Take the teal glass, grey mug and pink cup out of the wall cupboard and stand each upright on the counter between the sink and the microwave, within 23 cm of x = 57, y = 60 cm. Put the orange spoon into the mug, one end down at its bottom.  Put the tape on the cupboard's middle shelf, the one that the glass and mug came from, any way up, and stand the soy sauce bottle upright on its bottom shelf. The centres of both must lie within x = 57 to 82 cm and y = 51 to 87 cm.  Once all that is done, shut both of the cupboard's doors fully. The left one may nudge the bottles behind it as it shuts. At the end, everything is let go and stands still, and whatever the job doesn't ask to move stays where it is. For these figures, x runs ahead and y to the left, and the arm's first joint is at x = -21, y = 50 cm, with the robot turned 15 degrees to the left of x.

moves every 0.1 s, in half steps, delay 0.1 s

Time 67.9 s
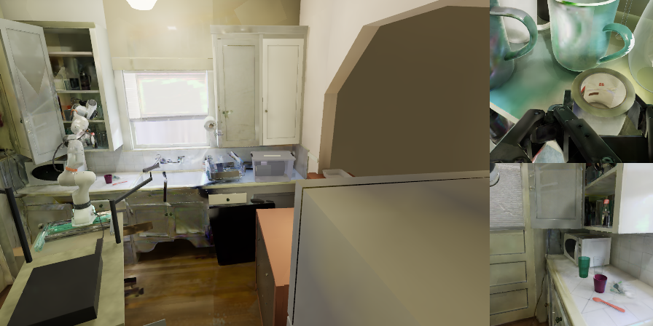C518 R102595921445547569578500563056e160620773

hold
hold
hold
hold
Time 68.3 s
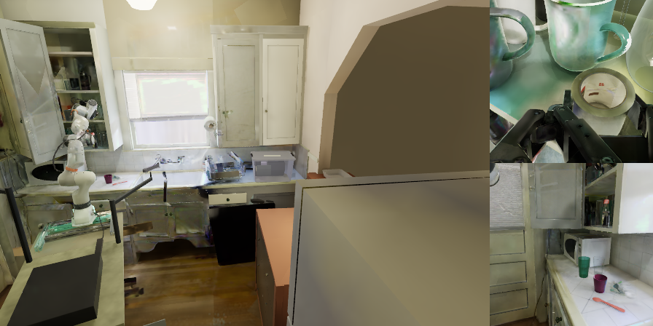C518 R102595921445547569578500563056e160620773

hold
R500500498500500500520
R502500498500500500520
R502500498500500500520
R502500498500500500513
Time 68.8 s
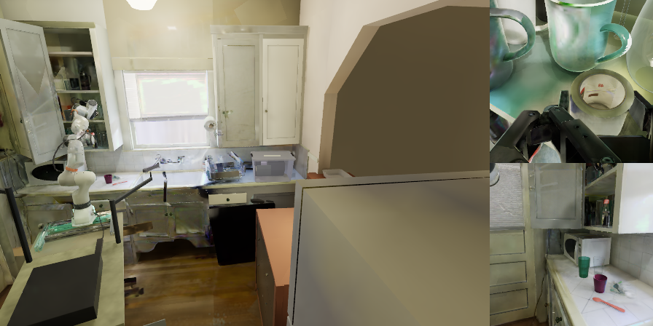C518 R102595921445547569578500563068e160620773

hold
hold
hold
hold
